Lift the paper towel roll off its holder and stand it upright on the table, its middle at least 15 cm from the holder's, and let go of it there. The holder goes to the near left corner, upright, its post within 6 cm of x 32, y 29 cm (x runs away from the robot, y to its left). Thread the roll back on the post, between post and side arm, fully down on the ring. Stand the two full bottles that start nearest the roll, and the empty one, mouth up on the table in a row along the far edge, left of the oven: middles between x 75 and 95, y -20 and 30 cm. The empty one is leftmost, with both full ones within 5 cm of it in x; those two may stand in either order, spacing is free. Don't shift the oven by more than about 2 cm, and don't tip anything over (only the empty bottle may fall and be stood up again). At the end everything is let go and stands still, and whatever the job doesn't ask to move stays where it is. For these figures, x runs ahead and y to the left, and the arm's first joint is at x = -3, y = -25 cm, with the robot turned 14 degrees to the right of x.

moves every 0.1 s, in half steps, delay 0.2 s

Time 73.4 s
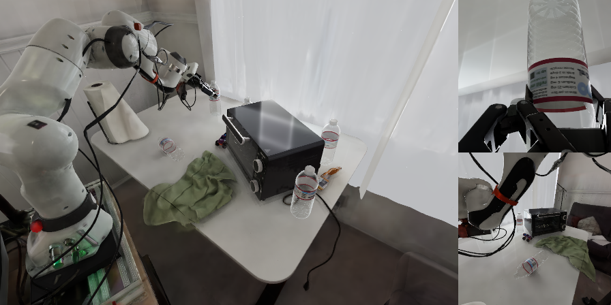C538 R477625538569570519473501596057e409532420

R509518522504494496490
R509512522504494496490
R507510522504494496490
R507510520504494496490
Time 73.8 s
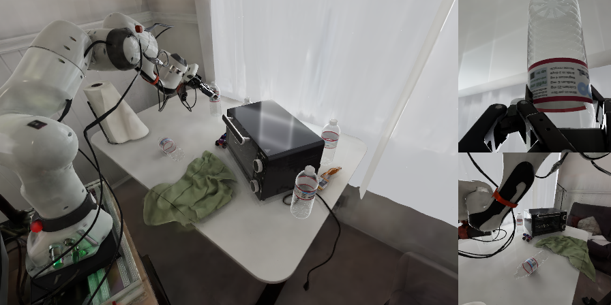C538 R477627538569570518473501596057e409534420

R507510520504494496490
R507512518504494496490
R507510512
R504508506
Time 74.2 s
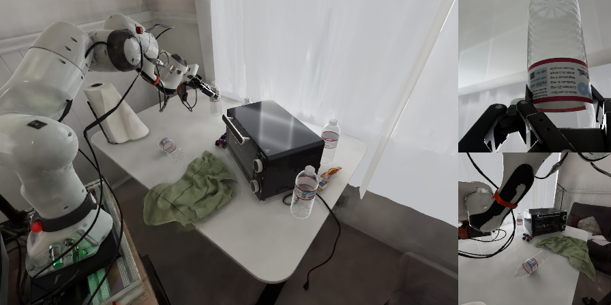C538 R477627540570569520471501596057e409535421

R500508502
R498508498
R496508496
R496508496
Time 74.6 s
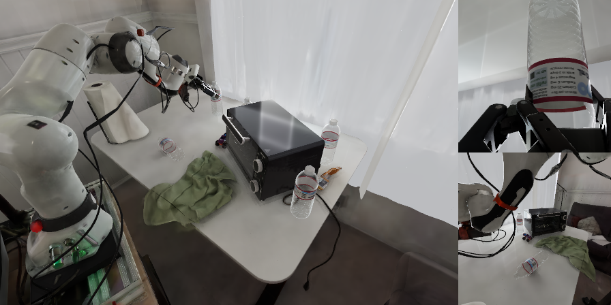C538 R478627541570567522470501595057e409536421

R496508496
R496508496
R496508496
R496506496
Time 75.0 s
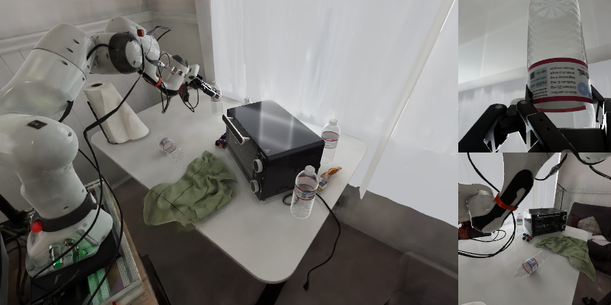C538 R478627541571567522470500595057e409537421

R496506496498500502530
R496506496498500502530
R496506496498500502530
R496504496498500502523
